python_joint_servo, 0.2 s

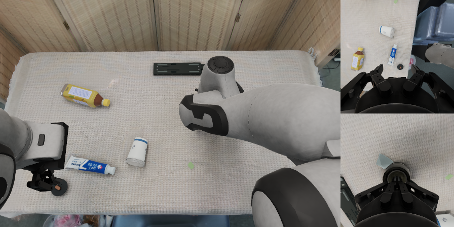R joints 1 22 6 -129 -4 150 72, 539 -188 51, 0 0 -100, -95 31 0, 1. L joints 1 -41 -1 -154 -1 113 44, 327 247 296, -1 0 -100, -100 -2 1, 85. Camera 209 -41 855, 39 -1 -92, -6 -100 -2
right.servo_j([0.015, 0.380, 0.097, -2.244, -0.066, 2.619, 1.261])
right.gripper.move(0.001)
left.servo_j([0.009, -0.715, -0.017, -2.688, -0.013, 1.965, 0.770])
left.gripper.move(0.085)

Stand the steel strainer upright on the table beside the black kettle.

right.servo_j([0.018, 0.387, 0.090, -2.248, -0.074, 2.631, 1.267])
right.gripper.move(0.000)
